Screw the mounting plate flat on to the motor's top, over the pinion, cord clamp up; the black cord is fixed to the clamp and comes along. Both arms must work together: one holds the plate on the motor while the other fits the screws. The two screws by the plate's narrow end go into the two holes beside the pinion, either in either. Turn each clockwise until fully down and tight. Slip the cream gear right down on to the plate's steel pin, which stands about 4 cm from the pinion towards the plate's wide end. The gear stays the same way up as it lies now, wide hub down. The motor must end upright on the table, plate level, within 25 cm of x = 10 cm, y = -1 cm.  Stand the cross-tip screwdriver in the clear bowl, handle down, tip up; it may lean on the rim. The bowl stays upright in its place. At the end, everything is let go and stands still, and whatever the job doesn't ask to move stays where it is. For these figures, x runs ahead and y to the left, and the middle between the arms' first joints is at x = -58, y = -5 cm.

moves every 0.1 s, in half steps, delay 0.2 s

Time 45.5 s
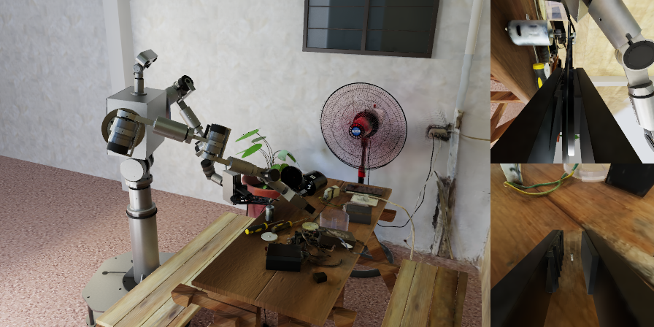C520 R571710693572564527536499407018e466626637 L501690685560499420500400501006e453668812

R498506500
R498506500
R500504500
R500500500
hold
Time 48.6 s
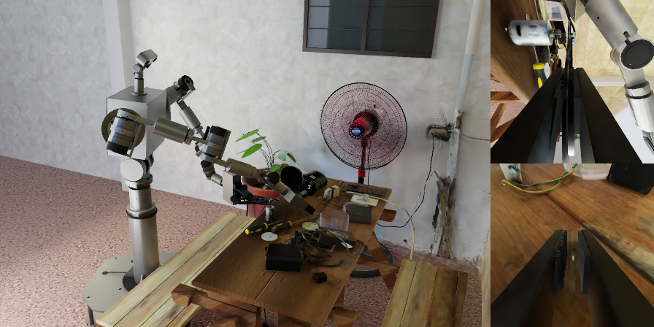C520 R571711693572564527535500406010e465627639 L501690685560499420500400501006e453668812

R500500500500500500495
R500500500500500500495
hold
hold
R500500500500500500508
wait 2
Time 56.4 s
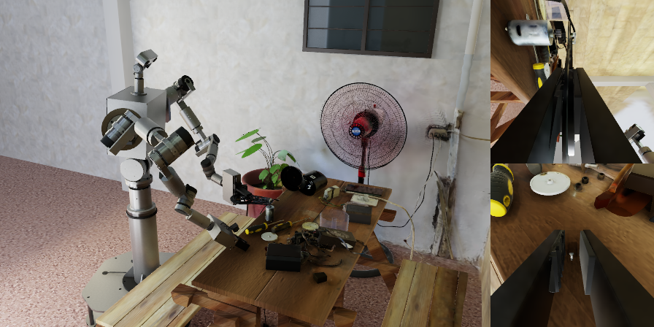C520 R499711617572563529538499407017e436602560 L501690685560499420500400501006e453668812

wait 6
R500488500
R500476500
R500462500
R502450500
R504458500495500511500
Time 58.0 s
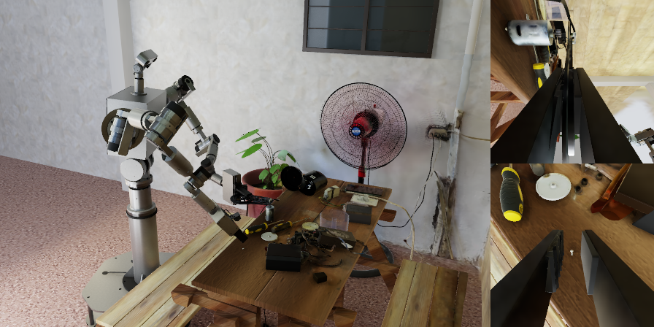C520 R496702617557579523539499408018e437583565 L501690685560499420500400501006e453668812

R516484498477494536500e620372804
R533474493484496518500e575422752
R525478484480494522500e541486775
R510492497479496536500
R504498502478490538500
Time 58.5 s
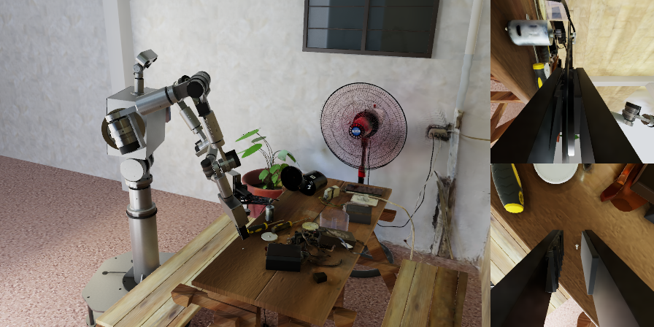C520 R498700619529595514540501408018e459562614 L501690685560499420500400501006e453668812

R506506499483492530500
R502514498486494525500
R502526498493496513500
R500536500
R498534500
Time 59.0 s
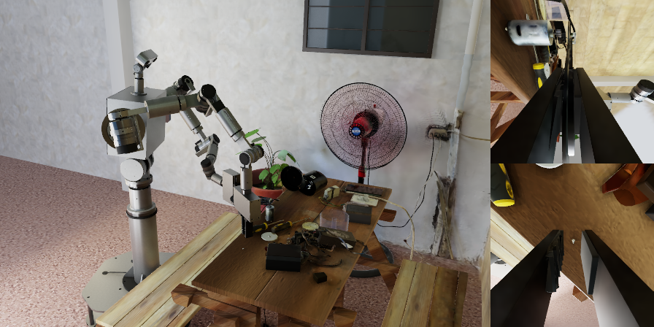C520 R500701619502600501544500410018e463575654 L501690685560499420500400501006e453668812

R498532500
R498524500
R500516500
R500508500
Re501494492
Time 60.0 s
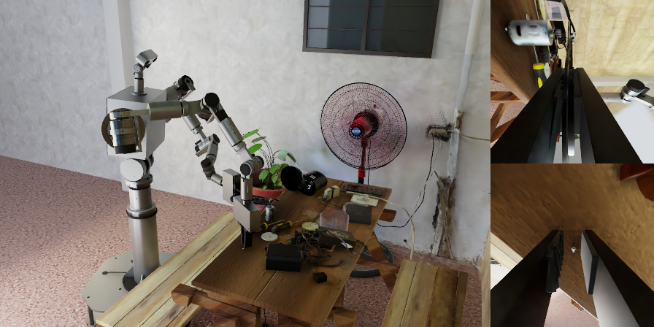C520 R499710618500600500544500410018e466581652 L501690685560499420500400501006e453668812

R500504500
R500504500
R500504498500498498500
R500504498
R500504500
R500506500
R500506498
R500506500498498500500
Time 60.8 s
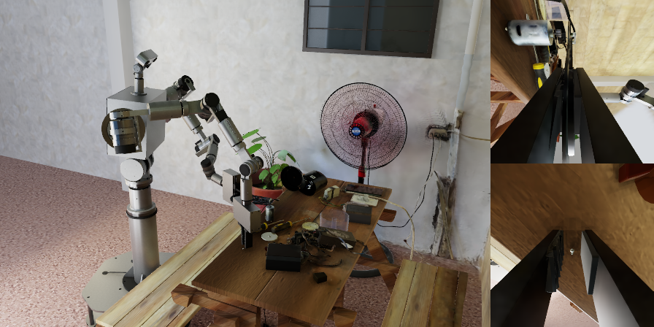C520 R500711618501600500545500411018e466582652 L501690685560499420500400501006e453668812

hold
Re501494490
Re503494488
hold
hold
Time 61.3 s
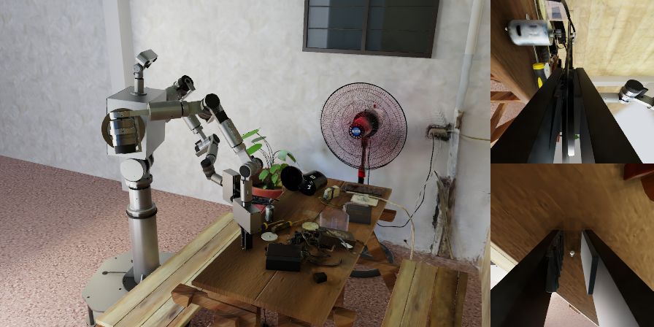C520 R499712618501600499546499411018e466582651 L501690685560499420500400501006e453668812

hold
R500504500
R500504500
R500504498
R500504498
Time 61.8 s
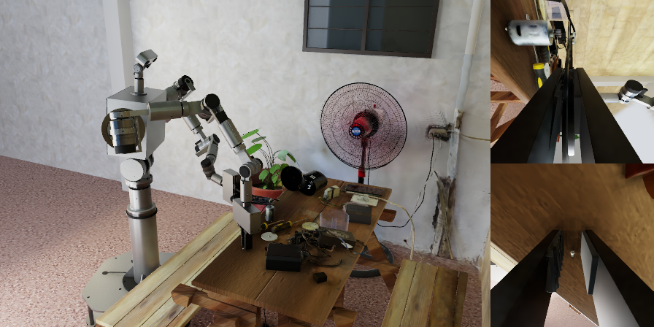C520 R500713618501600499546499411018e466582651 L501690685560499420500400501006e453668812

R500504500
R500504500
R500504500
R500506500
R500506500
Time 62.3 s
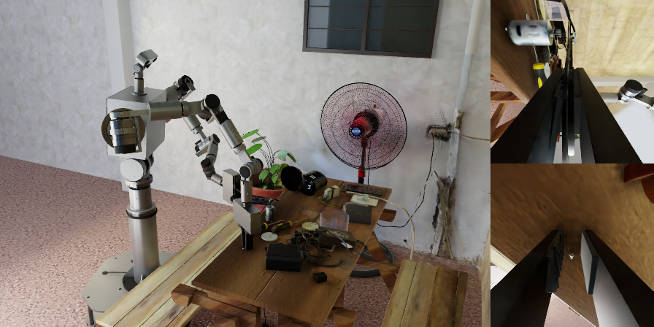C520 R500713618501600500546499411018e466582651 L501690685560499420500400501006e453668812

R500504500
R500504500
R500504500e503496488
R500500500
hold
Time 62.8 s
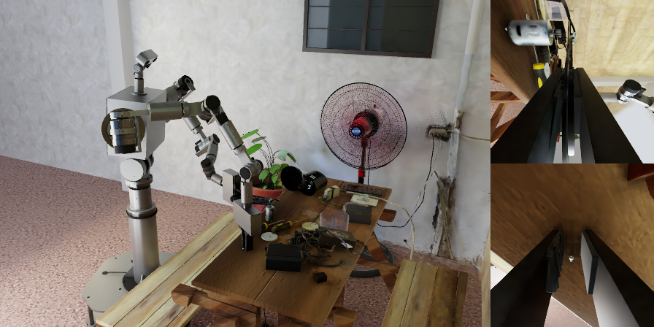C520 R500714618501600499546499411018e467583650 L501690685560499420500400501006e453668812

hold
R500498500
R500496500
hold
R500496500
R498494500
R498496500
R496498498
R496498498
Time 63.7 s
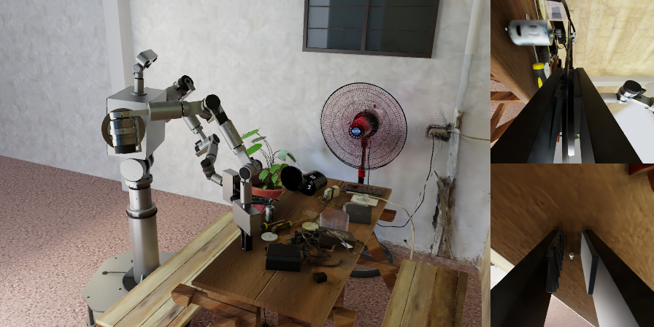C520 R499714618501600499546499411018e467582649 L501690685560499420500400501006e453668812

R498502498
R500504500
R500504500
hold
hold
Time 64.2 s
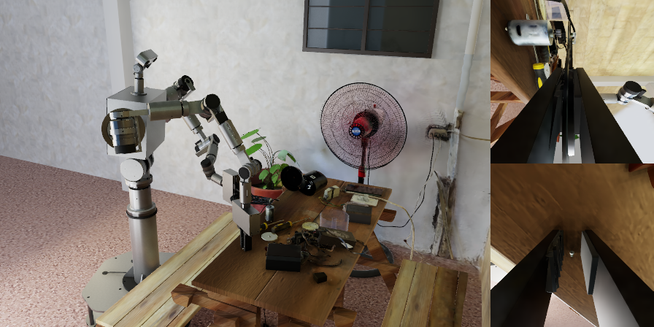C520 R499714618501600499546499411018e467582649 L501690685560499420500400501006e453668812

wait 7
R500506500
R500508500
R500502500500500500495
R498500500500500500495
R498500502500500500495
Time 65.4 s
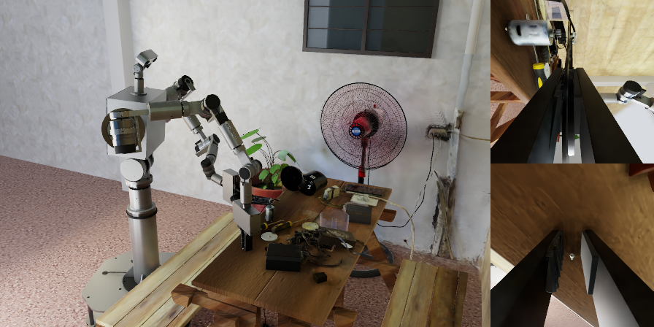C520 R499714618501600500546499411017e467582649 L501690685560499420500400501006e453668812

R500500500500500500495
R502500500500500500495
R502500500500500500495
R500500498498500500495
R500498498500500500495
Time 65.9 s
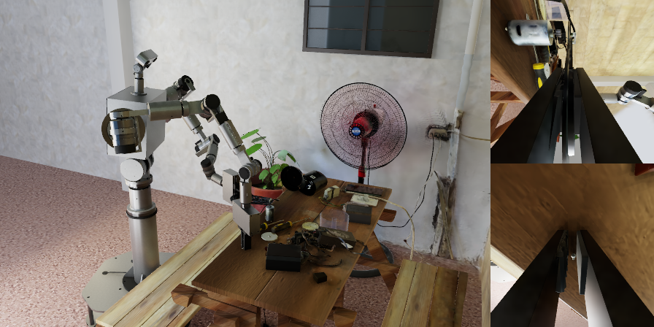C520 R499714619501600500545500411008e467582649 L501690685560499420500400501006e453668812

R502498496498498498495
hold
hold
R500500500500500500508
hold
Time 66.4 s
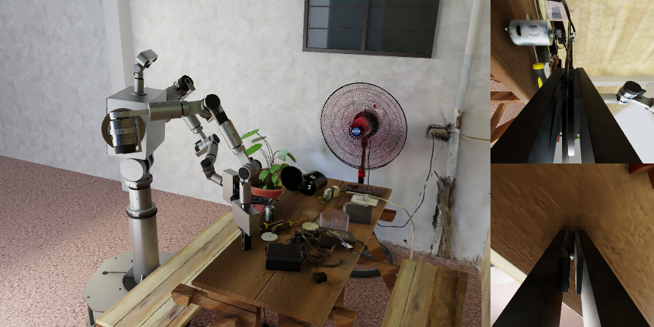C520 R499714618502600499545499411005e467582649 L501690685560499420500400501006e453668812

hold
hold
hold
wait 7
R500500500500500500514
R500500500500500500506
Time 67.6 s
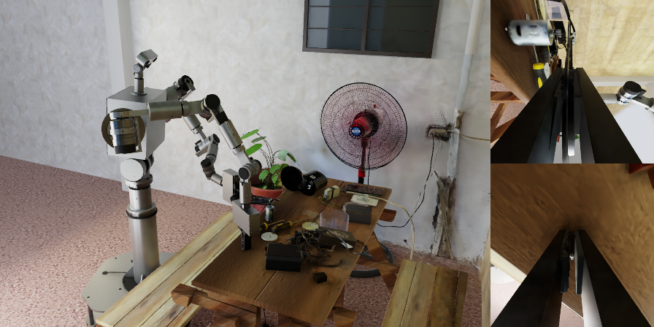C520 R499714618502600499545499411005e467582649 L501690685560499420500400501006e453668812

R500500500500500500495
hold
hold
hold
hold
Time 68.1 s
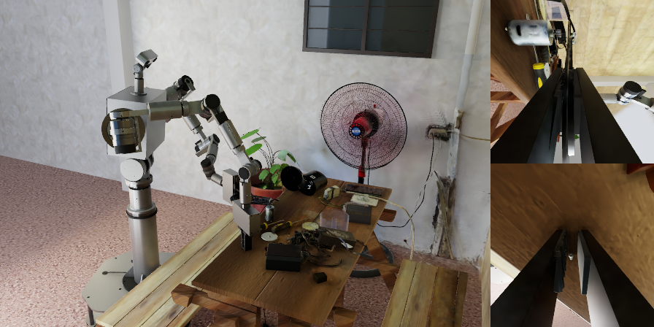C520 R499714618502600499545498411011e467582649 L501690685560499420500400501006e453668812

R500498500
hold
R498498498
R496498496
R498500500
hold
R500502500
hold
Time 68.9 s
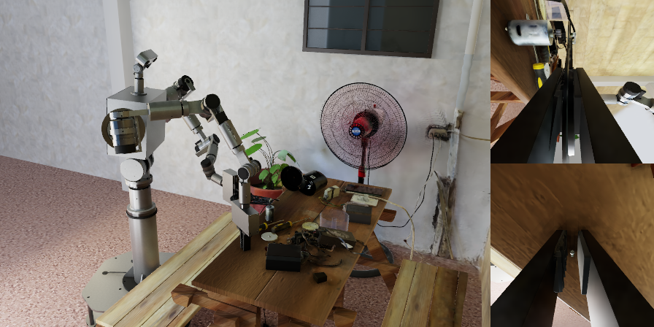C520 R498714617501600499546499411011e467582649 L501690685560499420500400501006e453668812

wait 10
R500500500500500500495
R500500500500500500495
R500500500500500500495
R500500500500500500495
hold
R500500500500500500508
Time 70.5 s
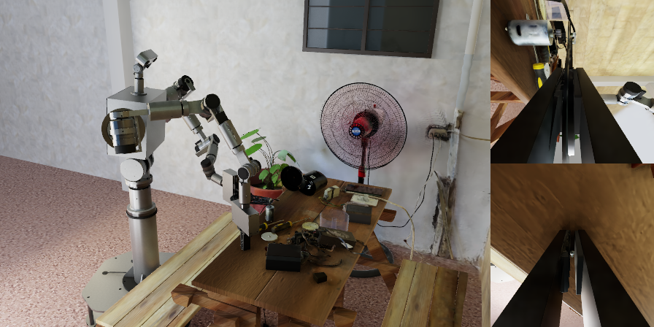C520 R498714618501600499546499411005e467582649 L501690685560499420500400501006e453668812

hold
hold
hold
R500502498
R500504500
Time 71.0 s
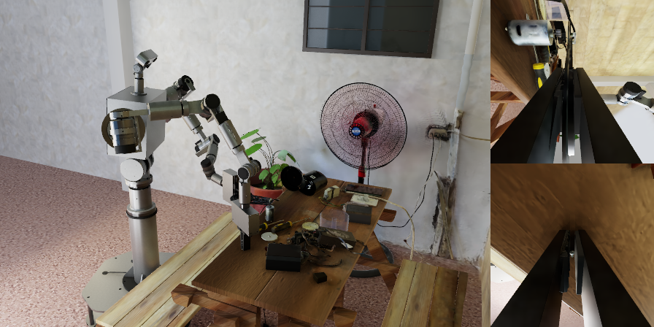C520 R499714618502600499546499411005e467582649 L501690685560499420500400501006e453668812

R500500500
R500500500
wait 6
R500500500500500500514
R500500500500500500506
R500500500500500500495
hold
hold
hold
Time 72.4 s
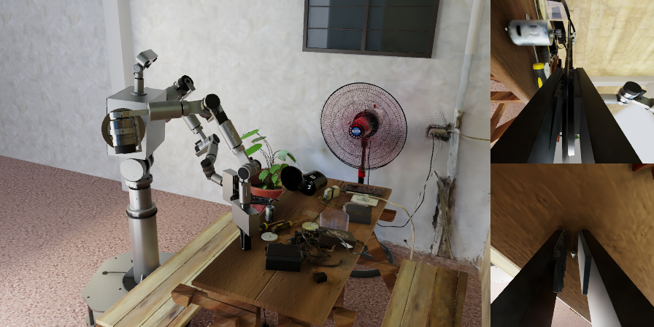C520 R499714618502600500546499411012e467582649 L501690685560499420500400501006e453668812

hold
hold
R502500500
R502500500
hold
hold
hold
R500498500
R500496500
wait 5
R502500500
hold
hold
hold
hold
R500500502
R502500502
hold
R500502500
hold
hold
hold
hold
R500502500
hold
R500502500500500500495
R500502500500500500495
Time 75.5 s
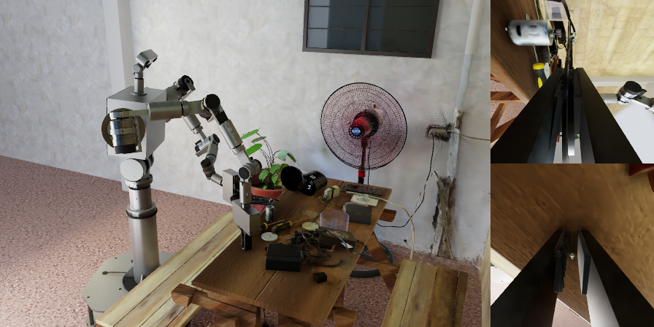C520 R499714618502600499546499411011e467582649 L501690685560499420500400501006e453668812

R500500500500500500495
R500500500500500500495
hold
hold
hold
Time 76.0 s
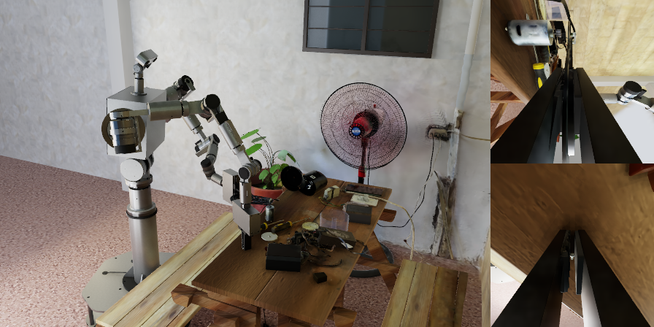C520 R499714618502600499546499411005e467582649 L501690685560499420500400501006e453668812

R500500500500500500508
hold
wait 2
R500490500
R500480500
R502480500500486500500
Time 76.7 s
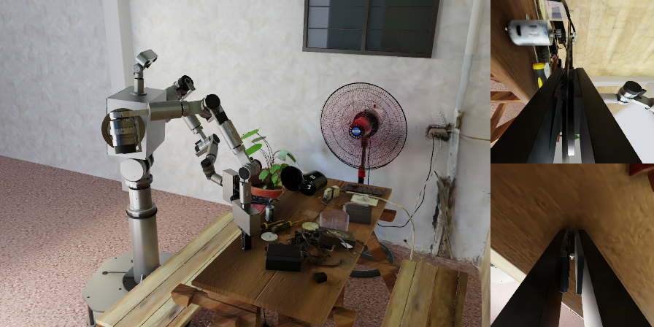C520 R499714618501600499546499411005e467581649 L501690685560499420500400501006e453668812

R502484500500474500500
R500490502500468500500
R500492502500464500500
R500494502500464500500
R500494500500464500500
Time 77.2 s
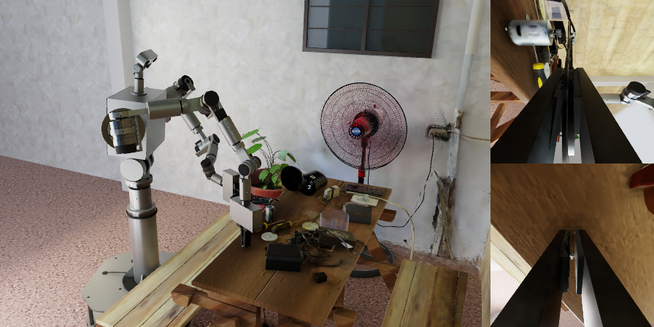C520 R499711618501600499563499422005e466578648 L501690685560499420500400501006e453668812

R500494500500464500500
R500496502500464500500
R500496502500464502500
R500494500500464502500
R502494500502464500500
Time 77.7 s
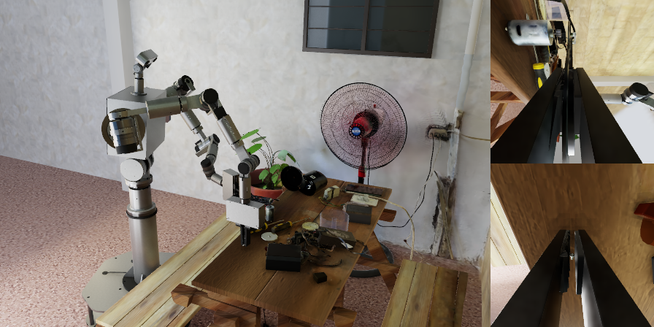C520 R498709618500600499588499452005e466576645 L501690685560499420500400501006e453668812

R502494502502464500500
R500496500500464500500
R500496500500462500500
R500494502500462500500
R500494502500464500500
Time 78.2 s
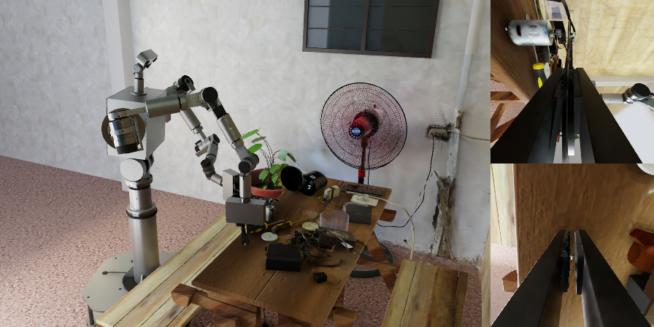C520 R498708618500600500599500483005e466574643 L501690685560499420500400501006e453668812

R500494500500464500500
R500494500500464500500
R500496502500464500500
R500496502500464500500
R500494500500464500500
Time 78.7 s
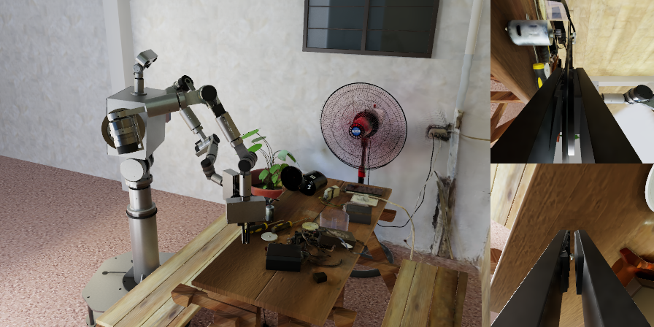C520 R498707618500600500598500520005e465571640 L501690685560499420500400501006e453668812

R500494500502464500500
R502494504502464500500
R502492504500464500500
R503490508505480493500
R505490512511494485500
